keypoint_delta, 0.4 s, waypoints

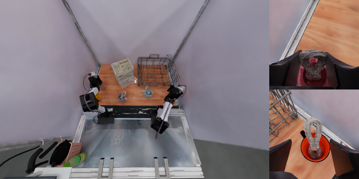R 478 771 385, 69 34 63, 67 1 -74, 80. L -456 802 558, -32 36 88, 94 -1 34, 48. Camera 936, 2 88 47, 100 -2 0

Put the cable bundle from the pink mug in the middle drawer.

R521510513496492506504495501 L500502499459502483540501513
